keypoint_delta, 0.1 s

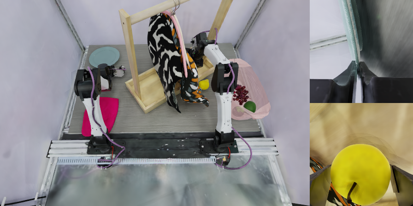R 213 857 726, -31 88 36, 95 32 4, 86. L -364 870 736, -14 36 92, 5 93 -36, 3. Camera 902, -1 89 46, 100 1 0

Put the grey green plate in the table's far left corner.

R500499500504500501496498500 L500500500500496502500504498
